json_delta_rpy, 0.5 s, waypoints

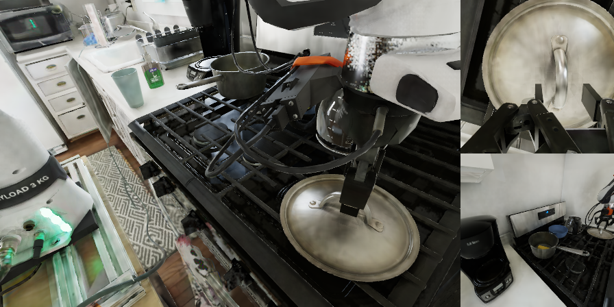R 381 -423 93, -2 0 -100, 94 35 -2, 47. Camera 130 -511 367, 43 66 -62, 78 -62 -13

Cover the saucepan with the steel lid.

{"arm": {"position": {"x": -1.3, "y": 3.0, "z": -11.6}, "rotation": {"roll": -0.2, "pitch": -0.8, "yaw": 0.0}}}
